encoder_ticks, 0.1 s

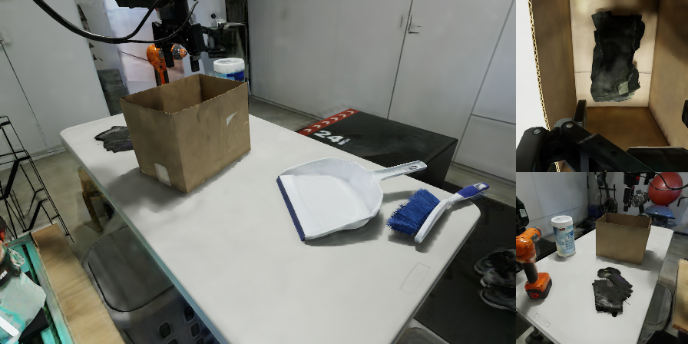R joints 26 -8 -16 -114 -3 108 0, 515 86 264, 0 0 -100, -19 98 0, 89. Camera 144 -595 438, 56 63 -54, 73 -68 -3
2346,1955,1869,748,2017,3274,2047,89

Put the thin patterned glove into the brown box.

2349,1958,1872,750,2018,3274,2050,89
